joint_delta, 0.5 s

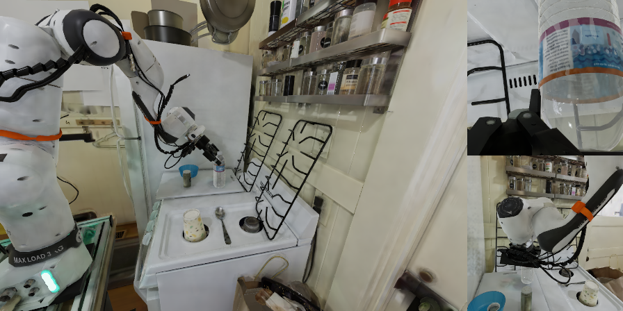R joints 13 15 19 -122 -73 131 119, 596 228 164, 61 -39 -69, 56 83 2, 62. Camera 259 -533 483, 45 83 -32, 89 -46 6

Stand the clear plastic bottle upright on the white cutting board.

R505506498499494503502460
